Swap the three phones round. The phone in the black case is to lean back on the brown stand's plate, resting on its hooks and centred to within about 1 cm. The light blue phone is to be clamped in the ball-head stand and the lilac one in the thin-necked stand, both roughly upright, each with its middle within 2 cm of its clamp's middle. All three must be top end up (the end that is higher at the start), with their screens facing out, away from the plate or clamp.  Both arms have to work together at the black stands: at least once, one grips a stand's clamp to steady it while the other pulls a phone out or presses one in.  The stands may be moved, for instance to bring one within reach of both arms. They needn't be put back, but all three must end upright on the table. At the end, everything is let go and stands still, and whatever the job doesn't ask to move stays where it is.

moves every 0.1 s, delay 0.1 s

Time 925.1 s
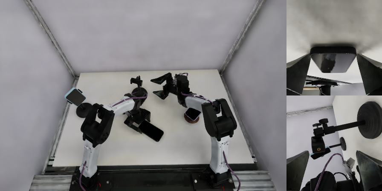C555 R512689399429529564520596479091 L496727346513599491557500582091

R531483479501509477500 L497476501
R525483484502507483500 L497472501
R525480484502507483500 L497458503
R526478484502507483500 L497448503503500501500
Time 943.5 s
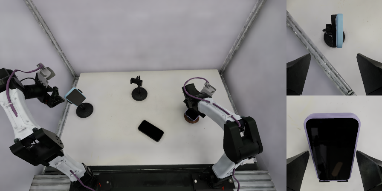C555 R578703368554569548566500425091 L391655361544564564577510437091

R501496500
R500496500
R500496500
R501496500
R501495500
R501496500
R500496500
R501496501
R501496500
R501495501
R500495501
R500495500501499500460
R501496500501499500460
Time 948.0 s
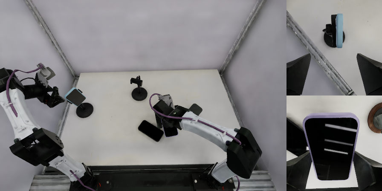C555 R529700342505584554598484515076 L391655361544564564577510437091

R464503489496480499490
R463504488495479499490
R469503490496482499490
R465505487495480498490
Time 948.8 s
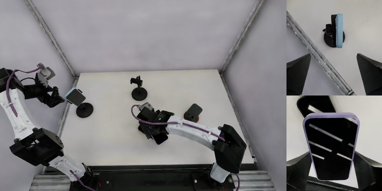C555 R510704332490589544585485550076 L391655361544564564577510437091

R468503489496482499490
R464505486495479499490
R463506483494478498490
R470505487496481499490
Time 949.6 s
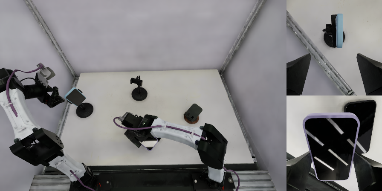C555 R492707323480593529562489578076 L391655361544564564577510437091

R465507480494477498490
R471505484495481499490
R468506483494480499490
R473506483494481498490
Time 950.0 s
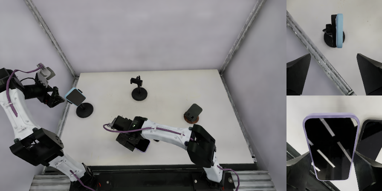C555 R482708319476595521547492588076 L391655361544564564577510437091

R472505485494481499490
R479504488496485499490
R485505487496486499490
R487504488496488499490
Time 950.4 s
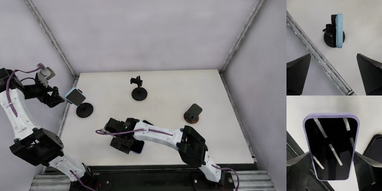C555 R474710315476596513533496594076 L391655361544564564577510437091

R485503490496488500490
R485503491497489500490
R487504490497490499490
R489503491497491499490
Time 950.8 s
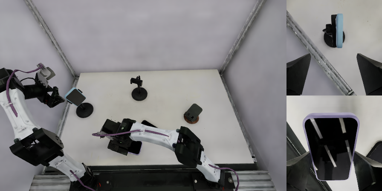C555 R471710313475596509526497597076 L391655361544564564577510437091

R489503491497491500490
R490503492497492500490
R492503492497493500490
R493502494498494500490
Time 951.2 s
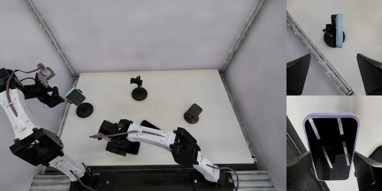C555 R469711312476597507522498598076 L391655361544564564577510437091

R495502494498495500490
R496502495499496500490
R496502496499497501490
R496502496499497501490
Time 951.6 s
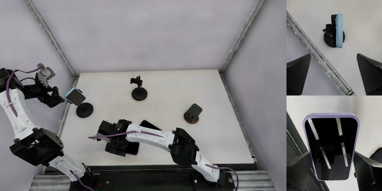C555 R468711311476597506520499598076 L391655361544564564577510437091

R496502497499497501490
R496502497499497501490
R496502497499497501490
R496502497499497501490
R496502497499497501490
R497502497499497501490
R497502498
R497501499
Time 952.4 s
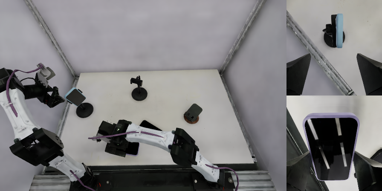C555 R468711311476597505518500598076 L391655361544564564577510437091

R498501500
R498501500
R498500500
R498500500
R498500500
R498500500
R498500500
R498500500
R498500500
R498500500
R498500501
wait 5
R499511501
R499522501
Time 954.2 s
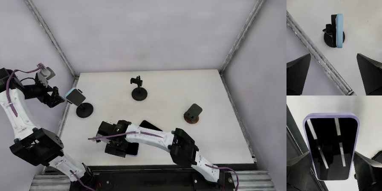C555 R467711310475597504517500599076 L391655361544564564577510437091

R500533500
R504542499
R505538498499500497490
R504530499
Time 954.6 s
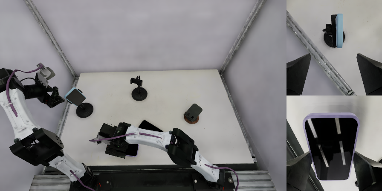C555 R467718310475597504517500599076 L391655361544564564577510437091

R502522499
R503519499
R504520499
R506522498
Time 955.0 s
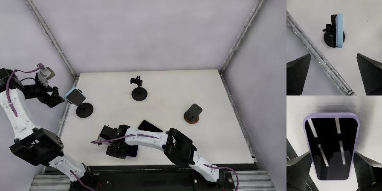C555 R466724311474596505517500599076 L391655361544564564577510437091

R508520497
R508515497
R508513497500501497516
R508513497500501497516
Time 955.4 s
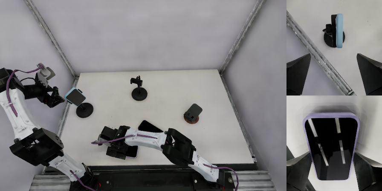C555 R465726311473596505516500599076 L391655361544564564577510437091

R508513497500501497515
R510513496499501496500
R511513495499501496500
R511513495498501496500
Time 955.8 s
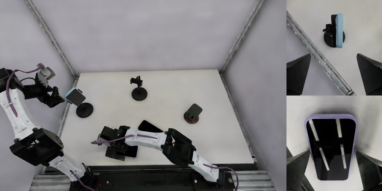C555 R465726311472596505516499599090 L391655361544564564577510437091

R511513495499501496500
R511513495499501496500
R512513496499501496500
R512498495499501496500
R511482495499501496500
R512466495499501496500
R512451496499501496500
R521448504499504496500
R535451511498508495500
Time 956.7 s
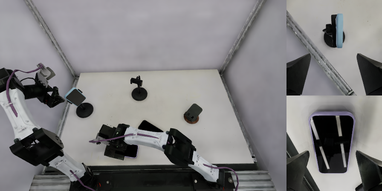C555 R464717311473596505516499599090 L391655361544564564577510437091

R549466518498511494500
R555476525498514494500
R556487528498515495500
R556495526497515494500
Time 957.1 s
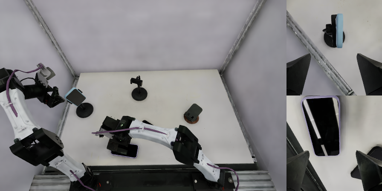C555 R474709318475597506524500597090 L391655361544564564577510437091

R553498523497515495500
R549498521498515496500
R548495522498515497500
R547493524499515498500
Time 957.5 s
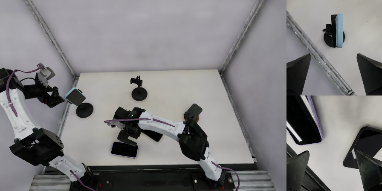C555 R486711325481598506535501594090 L391655361544564564577510437091

R545493524499515498500
R543496522499514497500
R539498518499513497500
R535499513499511497500
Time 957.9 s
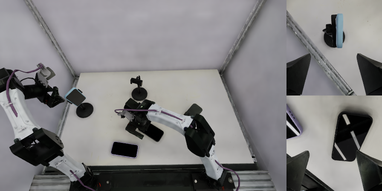C555 R496710334482598508546501589090 L391655361544564564577510437091

R532499509499509497500
R528497507500508498500
R523496504500507498500
R518499501500506498500
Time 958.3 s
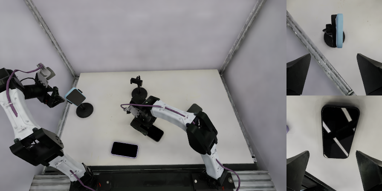C555 R502711339484598508552501585090 L391655361544564564577510437091

R514501500500505498500
R513504499500504498500
R513507499500504498500
R514509499500504498500
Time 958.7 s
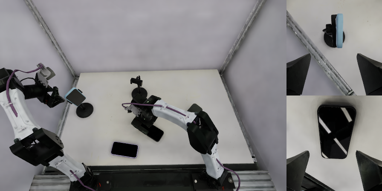C555 R503712340484598509553501585090 L391655361544564564577510437091

R514508499500504498500
R513505499500504498500
R512502499499504498500
R512501499499504497500
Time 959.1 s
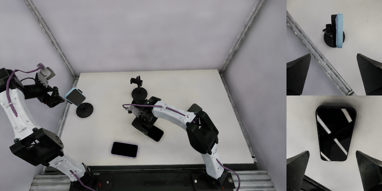C555 R503714340484598509553501585090 L391655361544564564577510437091

R513501498499504497500
R513501498499504497500
R513501498499504497500
R513501498499504497500
R513501498499504497500
R513501497499504497500
R510500497499503498500
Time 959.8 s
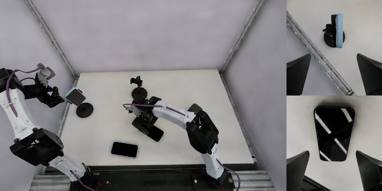C555 R504714340485598509554501584090 L391655361544564564577510437091

R506498497
R503495498
R503495498
R502495498
R502495498
R502495498
R502495498
R502495498
R502495498
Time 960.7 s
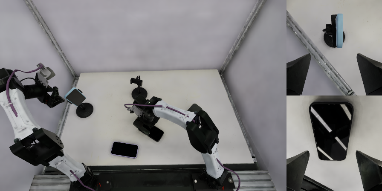C555 R505715340486599509556501583090 L391655361544564564577510437091

R502497498
R502499498
R503501498
R502501498
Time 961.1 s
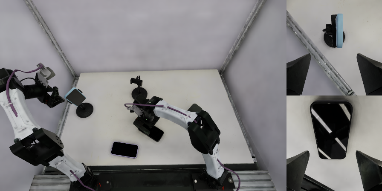C555 R506714340485598509556501583090 L391655361544564564577510437091

R502501498
R502501498
R501507498 L504513503500498501500
R500513498 L508525506500496502500
R498517499 L510534509500496502478
R496518501 L509528513503496505478
R494519503 L504519519505496507483
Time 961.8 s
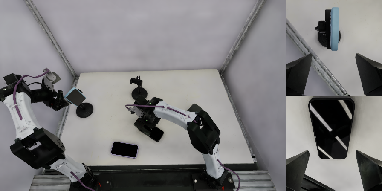C555 R506716339486599508556501583090 L395666361545565562579505438070

R494521503 L501518519505497506500
R494519503 L498509516505497506500
R495522502 L499509514504498505500
R495524501 L500508513504498504500
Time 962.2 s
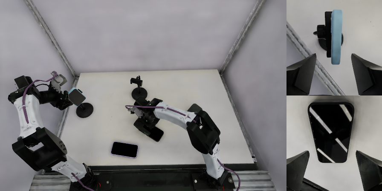C555 R505717340484598510557501582090 L395672365542565564579508440069

R497525500 L502507510503498504500
R497527500498500497500 L503507509502498503500
R497526500498500497500 L502505509502498503500
R497526500498500497500 L502504508502499503500
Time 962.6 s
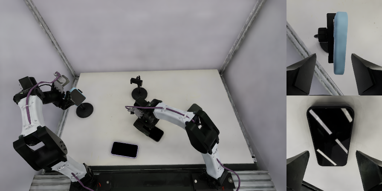C555 R505719340484598510557501582090 L396675367541565564580509440069

R497523499 L501503506502499503500
R497522499 L501504506501499503500
R497522499 L502506506
R497524499 L503508506
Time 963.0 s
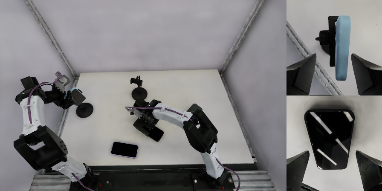C555 R505721341485598510557500582090 L396676369540564565580510440069

R498525499 L503510506
R498523498 L502508505
R499520498 L500504504
R498518497 L500504503
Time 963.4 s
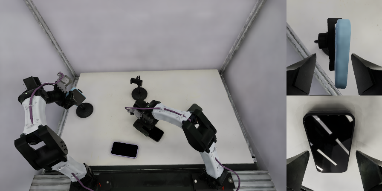C555 R504723341485598510557500582090 L397677370540564565579511440069

R499518498 L500504502
R499518497 L500504502
R499518497 L500504502
R499518497 L500504502
R500518497 L500504502
R500518497 L500504502
R500517497 L500504502
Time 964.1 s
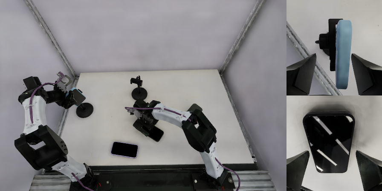C555 R504723341485598510557500582090 L397677370540564565579511440069

R499517497 L501504501
R499517498 L501503500
R499517498
R499517498
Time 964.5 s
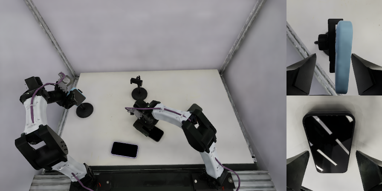C555 R504723341485598510557500582090 L397678370539565565580511441069

R499517497
R499517497
R499515498
R499511499
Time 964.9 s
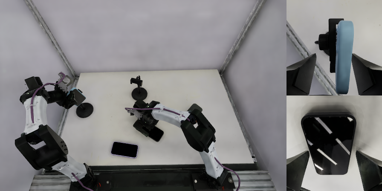C555 R505725341486598510557500582090 L397678370539565565580512441069

R499510499
R499510499
R499510499
R499510499
R499510499
R499509499
R499507499
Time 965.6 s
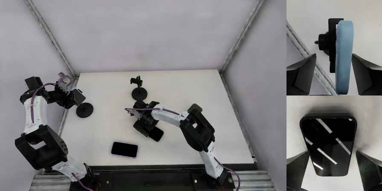C555 R505726341486599509557500582090 L397679370539565565580512441069

R499506499
R499506499
R499506498500499500460 L502499498500501499460
R498506497500499500460 L504498496499501497460
R498506497500499500460 L504498496499501498460
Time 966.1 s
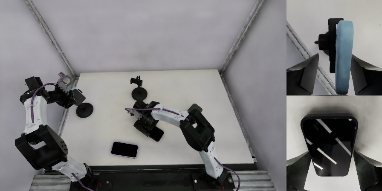C555 R505726341486599510558500582078 L397679370539565565580512441045

R498506497499499500460 L504499497499501498468
R498506496499499500460 L502498498500501498473
R498506496499499500460 L502498498500501498476
R498492496 L502498498500501498476
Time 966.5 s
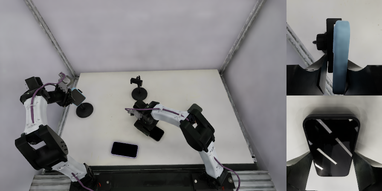C555 R505726341486599510558500582076 L397679370539565565580511441024

R497477496 L502498498500501498476
R502462498501502500490 L502486498
R506448500502504501490 L502475498
R515447508507511502490 L503464499
R525447514511518503490 L502453501
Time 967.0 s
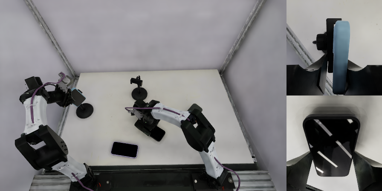C555 R507721340489599508560500580076 L398677368540568562580507441024

R533453519514523504490 L512451503505505500490
R542464520514527502490 L522454501507509500490
R541473520513526501490 L536466496507514500490
R535476520513525501490 L547473491506517499490
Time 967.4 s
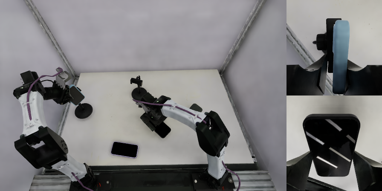C555 R518711344491597521576493564076 L402671367542569558578504438024

R524478518512520502490 L543472492508516500490
R524476518513519503490 L544471490511517500490
R525475519514520503490 L545473489511517499490
R524476518513518503490 L540477490511516499490
